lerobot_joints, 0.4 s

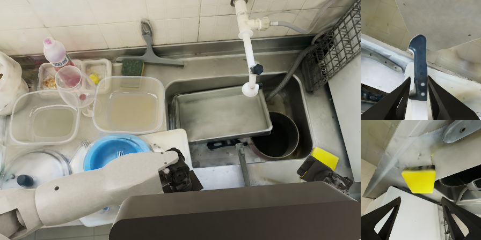R joints 45 -17 -13 133 110 39 64, 253 -404 82, 35 -37 -86, 66 75 -6, 89. L joints 30 42 -79 -122 -30 8 84, 201 15 69, -36 -14 -92, -40 92 2, 36. Camera 155 38 1012, 30 -2 -95, -7 -100 0
{"right_j1.pos": 45.0, "right_j2.pos": -16.8, "right_j3.pos": -13.0, "right_j4.pos": 133.1, "right_j5.pos": 110.5, "right_j6.pos": 39.4, "right_j7.pos": 63.9, "right_grip.pos": 99, "left_j1.pos": 30.2, "left_j2.pos": 41.8, "left_j3.pos": -78.6, "left_j4.pos": -121.8, "left_j5.pos": -29.7, "left_j6.pos": 8.5, "left_j7.pos": 83.7, "left_grip.pos": 40}

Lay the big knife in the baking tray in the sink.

{"right_j1.pos": 45.0, "right_j2.pos": -16.8, "right_j3.pos": -13.0, "right_j4.pos": 133.1, "right_j5.pos": 110.5, "right_j6.pos": 39.4, "right_j7.pos": 63.9, "right_grip.pos": 99, "left_j1.pos": 33.9, "left_j2.pos": 41.3, "left_j3.pos": -80.3, "left_j4.pos": -126.4, "left_j5.pos": -30.2, "left_j6.pos": 13.0, "left_j7.pos": 86.5, "left_grip.pos": 0}
